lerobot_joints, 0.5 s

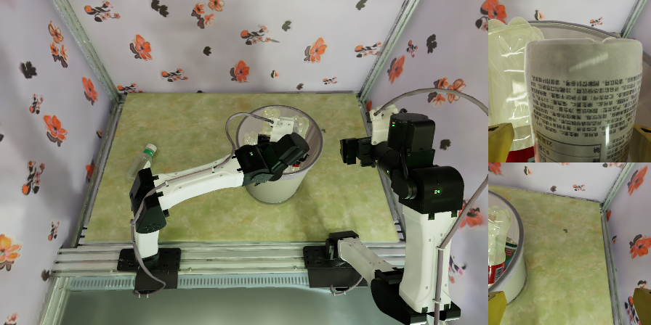R joints 6 54 96 -80 10 -7, 196 -315 405, 80 -9 -60, 3 -98 19, 93. L joints -70 108 103 -34 -42 -36, 285 -127 283, 82 -29 -49, -28 -95 11, 80. Camera -180 -1 942, 51 -1 -86, -2 -100 0
{"right_j1.pos": 5.6, "right_j2.pos": 53.6, "right_j3.pos": 96.1, "right_j4.pos": -79.5, "right_j5.pos": 10.2, "right_j6.pos": -6.5, "right_grip.pos": 100, "left_j1.pos": -70.3, "left_j2.pos": 108.3, "left_j3.pos": 102.5, "left_j4.pos": -34.1, "left_j5.pos": -41.6, "left_j6.pos": -36.0, "left_grip.pos": 86}

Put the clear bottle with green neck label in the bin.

{"right_j1.pos": 5.6, "right_j2.pos": 53.6, "right_j3.pos": 96.1, "right_j4.pos": -79.5, "right_j5.pos": 10.2, "right_j6.pos": -6.5, "right_grip.pos": 100, "left_j1.pos": -67.4, "left_j2.pos": 107.1, "left_j3.pos": 112.5, "left_j4.pos": -40.5, "left_j5.pos": -37.9, "left_j6.pos": -30.8, "left_grip.pos": 87}
